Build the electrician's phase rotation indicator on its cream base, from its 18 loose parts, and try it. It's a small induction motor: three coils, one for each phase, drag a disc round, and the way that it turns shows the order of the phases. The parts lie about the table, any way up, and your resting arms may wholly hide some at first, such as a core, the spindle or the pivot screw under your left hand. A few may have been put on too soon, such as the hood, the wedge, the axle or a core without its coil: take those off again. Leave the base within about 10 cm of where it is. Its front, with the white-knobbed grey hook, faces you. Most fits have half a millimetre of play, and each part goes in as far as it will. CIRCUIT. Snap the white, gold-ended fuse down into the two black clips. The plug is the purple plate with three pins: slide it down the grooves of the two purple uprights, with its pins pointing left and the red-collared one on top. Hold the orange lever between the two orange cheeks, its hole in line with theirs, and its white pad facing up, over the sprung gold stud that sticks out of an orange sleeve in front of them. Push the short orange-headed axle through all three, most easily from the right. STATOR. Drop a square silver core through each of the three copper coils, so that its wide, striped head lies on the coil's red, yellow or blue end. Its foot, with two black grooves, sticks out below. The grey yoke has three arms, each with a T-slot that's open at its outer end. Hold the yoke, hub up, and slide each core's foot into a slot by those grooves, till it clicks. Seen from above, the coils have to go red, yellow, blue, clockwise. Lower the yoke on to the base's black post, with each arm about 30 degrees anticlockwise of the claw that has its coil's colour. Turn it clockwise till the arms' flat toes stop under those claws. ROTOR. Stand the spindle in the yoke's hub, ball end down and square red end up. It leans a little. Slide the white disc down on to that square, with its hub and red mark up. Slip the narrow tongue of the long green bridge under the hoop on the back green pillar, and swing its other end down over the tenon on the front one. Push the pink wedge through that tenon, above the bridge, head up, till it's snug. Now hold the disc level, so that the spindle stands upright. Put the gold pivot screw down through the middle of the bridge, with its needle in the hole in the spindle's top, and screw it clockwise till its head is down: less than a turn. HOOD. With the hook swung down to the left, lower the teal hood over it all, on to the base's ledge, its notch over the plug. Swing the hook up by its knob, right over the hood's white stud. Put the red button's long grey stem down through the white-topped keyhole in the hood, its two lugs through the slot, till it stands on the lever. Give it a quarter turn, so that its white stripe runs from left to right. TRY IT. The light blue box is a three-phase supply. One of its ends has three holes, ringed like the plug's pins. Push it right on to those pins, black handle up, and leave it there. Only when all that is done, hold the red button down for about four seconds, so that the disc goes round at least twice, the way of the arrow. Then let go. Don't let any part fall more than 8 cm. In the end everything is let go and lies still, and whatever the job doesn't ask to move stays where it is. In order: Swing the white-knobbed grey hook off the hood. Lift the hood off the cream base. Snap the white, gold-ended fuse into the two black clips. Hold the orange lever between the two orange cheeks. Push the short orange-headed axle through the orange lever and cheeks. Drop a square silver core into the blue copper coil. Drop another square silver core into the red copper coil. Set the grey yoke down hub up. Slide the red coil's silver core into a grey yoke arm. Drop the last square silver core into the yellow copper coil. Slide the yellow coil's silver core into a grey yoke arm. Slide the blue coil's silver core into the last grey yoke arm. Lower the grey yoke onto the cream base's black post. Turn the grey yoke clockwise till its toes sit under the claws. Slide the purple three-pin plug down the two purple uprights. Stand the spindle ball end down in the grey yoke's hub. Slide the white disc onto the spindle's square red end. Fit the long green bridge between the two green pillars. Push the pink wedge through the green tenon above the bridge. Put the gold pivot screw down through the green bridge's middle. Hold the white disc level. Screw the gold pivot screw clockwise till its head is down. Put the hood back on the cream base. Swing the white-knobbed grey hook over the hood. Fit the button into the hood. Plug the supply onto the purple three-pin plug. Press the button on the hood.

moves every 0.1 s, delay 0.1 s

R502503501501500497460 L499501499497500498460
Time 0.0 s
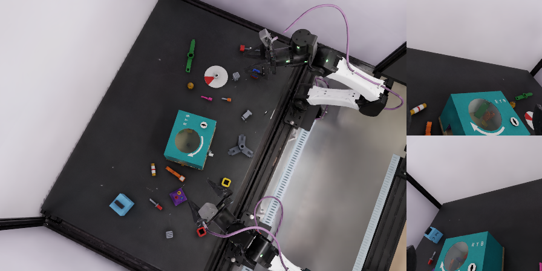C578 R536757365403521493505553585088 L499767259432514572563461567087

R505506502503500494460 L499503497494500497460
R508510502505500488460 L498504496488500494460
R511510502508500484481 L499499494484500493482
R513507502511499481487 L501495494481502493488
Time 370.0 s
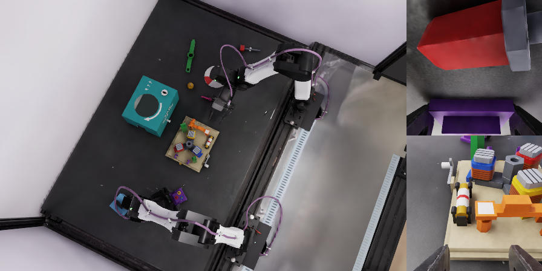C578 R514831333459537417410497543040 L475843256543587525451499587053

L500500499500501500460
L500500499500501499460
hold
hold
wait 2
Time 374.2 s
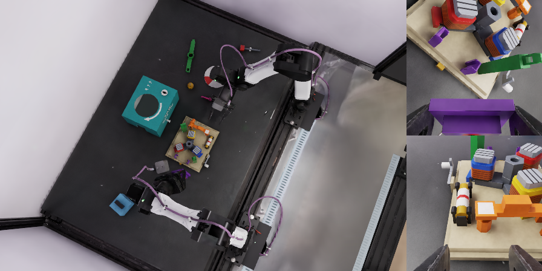C578 R514831333459537417410497543040 L479821281538567564585448505053

L502491521525517519490
L502491521524516519490
L502491521524515518490
L502491521524515518490
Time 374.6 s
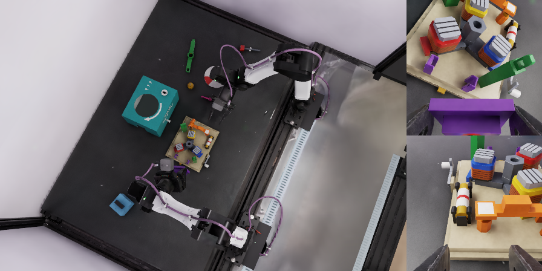C578 R514831333459537417410497543040 L479821284538563568591460486053

L501490520523514518490
L501491520522514517490
L502492520521513516490
L503493520521512515490
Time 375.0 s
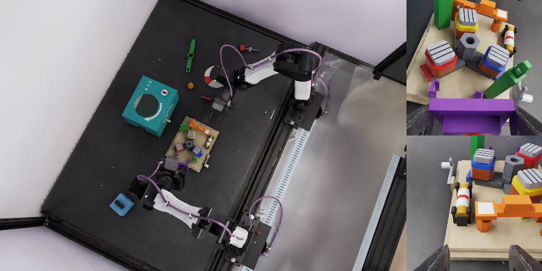C578 R514831333459537417410497543040 L480820288538558572592481467053

L503495519519510513490
L503496518518509511490
L501498516515506508490
L501501513512504505490
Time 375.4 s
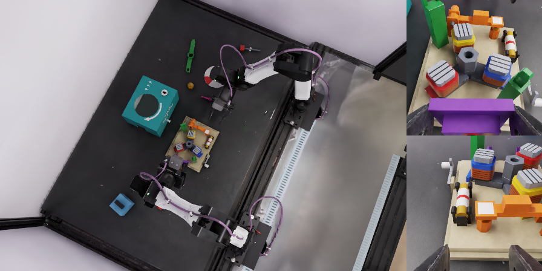C578 R514831333459537417410497543040 L480819291538555574591494458053

L501505511509503502490
L501506509508502500490
L501505509507501499490
L502505508506501498490
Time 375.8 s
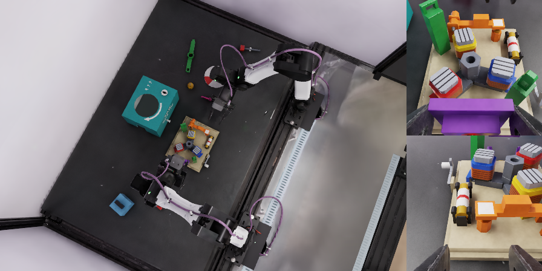C578 R514831333459537417410497543040 L480820293538554575590500455053

L503505507506501498490
L503505507505501497490
L503505506505501497490
L503504506505501497490
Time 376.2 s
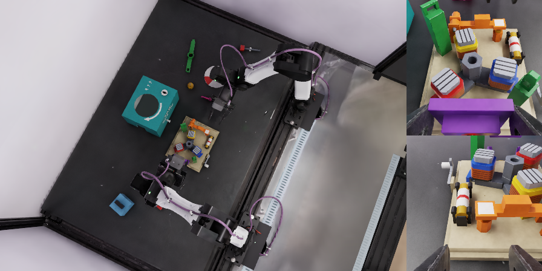C578 R514831333459537417410497543040 L480820293538553576589501455053

L502504505504500497490
L501503504503500498490
L500500503
hold
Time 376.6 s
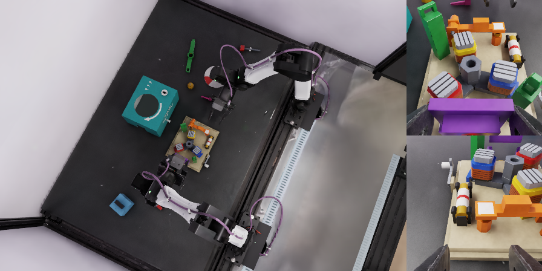C578 R514831333459537417410497543040 L481821295539550577589501455053

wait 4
L500502499
L500504499
L500507499
L500509499
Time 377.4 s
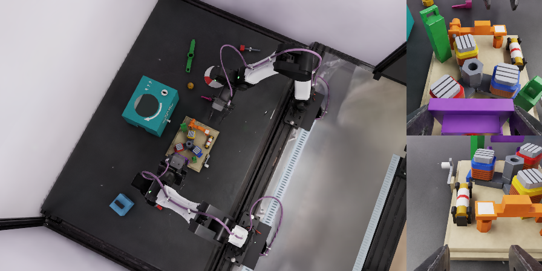C578 R514831333459537417410497543040 L481821295539549578589501455053

L500508499
L499506500
L499503500
L499502500
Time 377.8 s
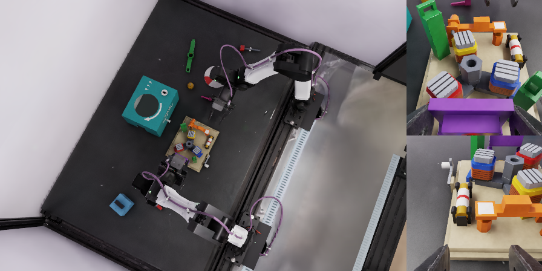C578 R514831333459537417410497543040 L481823295539549578589500455053

L499502499
L500502499
L500502499
L499502499
L499502499
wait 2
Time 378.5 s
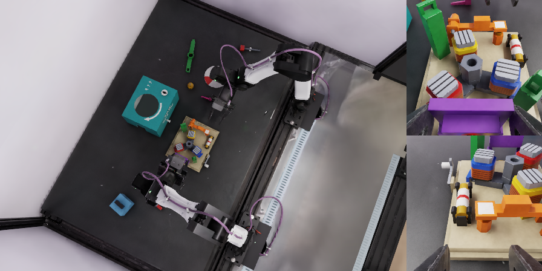C578 R514831333459537417410497543040 L481823295539549578589500455053

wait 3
L498500500499500501490
hold
L498501500
L498501500
L498502501
L498502501
L498503500
L499503500
L499503500
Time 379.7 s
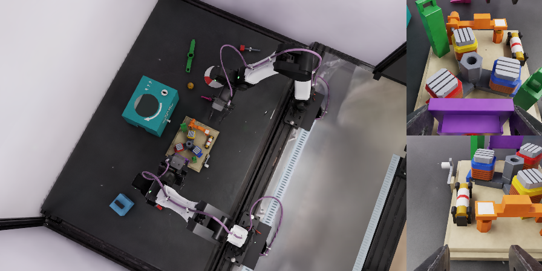C578 R514831333459537417410497543040 L481824295539550577589500455053

L499504500
L499506500
L499508500
L500510499
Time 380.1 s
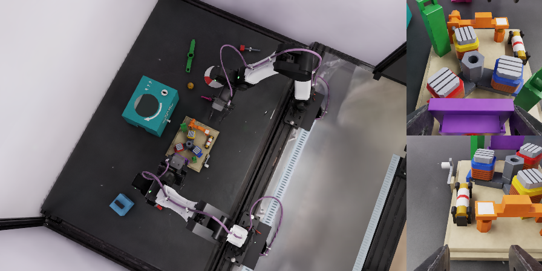C578 R514831333459537417410497543040 L480824295539550577589500455053

L501511499
L501513499
L501512499
L500512499
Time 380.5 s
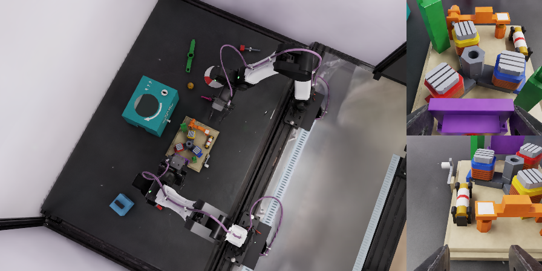C578 R514831333459537417410497543040 L480827295539550577589500455053

L500511499
L501509499
L501508500
L501508499
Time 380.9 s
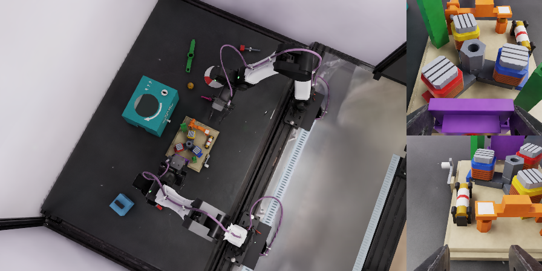C578 R514831333459537417410497543040 L480829295539550577589500455053

L501507499
L501506499
L501504499
L501503499
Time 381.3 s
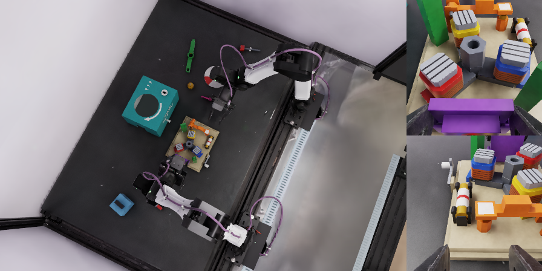C578 R514831333459537417410497543040 L480830295539550577589500455053

L501503499
L501503499
L501503499
L501502499
hold
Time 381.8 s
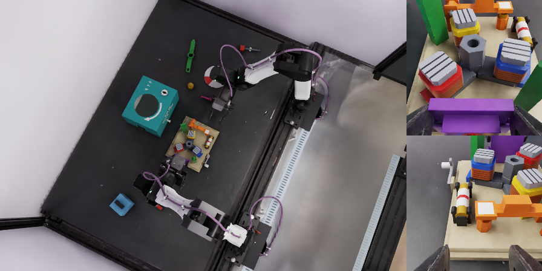C578 R514831333459537417410497543040 L480831295539550577589501455053

hold
hold
L500500499499500500514
L500500499499500500509
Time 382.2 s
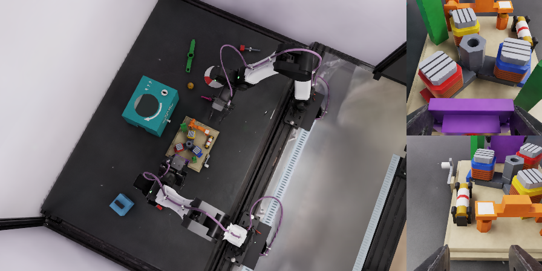C578 R514831333459537417410497543040 L480831295539550577589501455053

L497494493499500500508
L493488488
L491484481500499500500
L487480476499497501500
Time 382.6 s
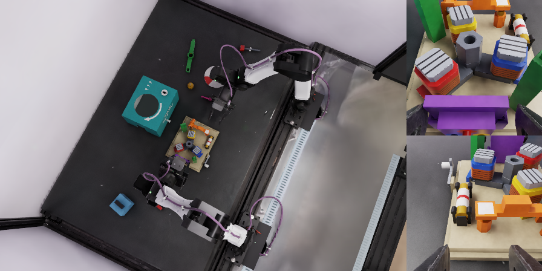C578 R514831333459537417410497543040 L480831292539551577589499455062

L487483471497492502500
L489485469495488503500
L490486467494483505500
L489489466492479505500
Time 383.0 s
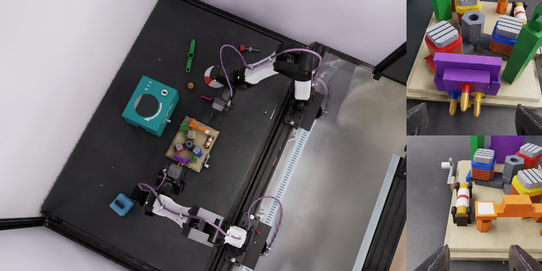C578 R514831333459537417410497543040 L478830284534553578593496462062

L485492468492476505500
L482495471492474505500
L482496472493473505500
L481496474494473505500
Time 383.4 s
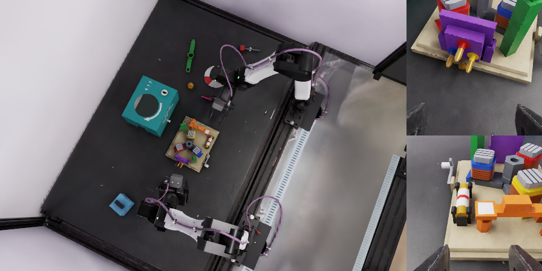C578 R514831333459537417410497543040 L478830273517561578598494483062

L479494475495472505500
L478494475496471505500
L478494475497471506500
L478494474498470506500
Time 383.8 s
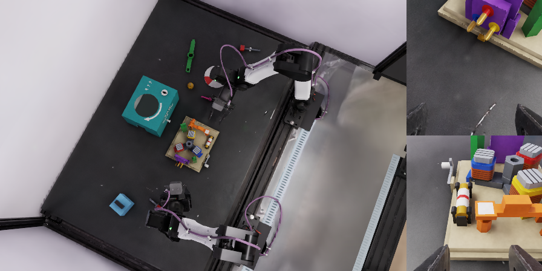C578 R514831333459537417410497543040 L477832264495566575599494512062

L477493474499470506500
L476492474500470507500
L475491473500470507500
L476491472501470508500
